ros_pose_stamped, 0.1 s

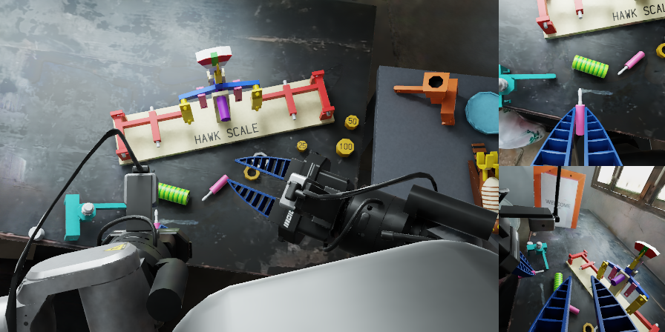R 317 -27 182, 61 75 -25, 79 -57 22, 26. L 285 119 76, 42 -6 -91, -16 -99 -1, 11. Camera 126 7 869, 28 -7 -96, -23 -97 0
right_pose: {position: {x: 0.3172, y: -0.0265, z: 0.1819}, orientation: {x: -0.670, y: -0.420, z: -0.579, w: 0.198}}
right_gripper: {position: 0.0256}
left_pose: {position: {x: 0.2851, y: 0.1193, z: 0.0758}, orientation: {x: 0.973, y: -0.079, z: 0.217, w: 0.014}}
left_gripper: {position: 0.0112}

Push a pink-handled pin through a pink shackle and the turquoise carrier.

right_pose: {position: {x: 0.3087, y: -0.0355, z: 0.1683}, orientation: {x: -0.640, y: -0.452, z: -0.607, w: 0.134}}
right_gripper: {position: 0.0265}
left_pose: {position: {x: 0.2851, y: 0.1193, z: 0.0757}, orientation: {x: 0.973, y: -0.079, z: 0.218, w: 0.014}}
left_gripper: {position: 0.0000}
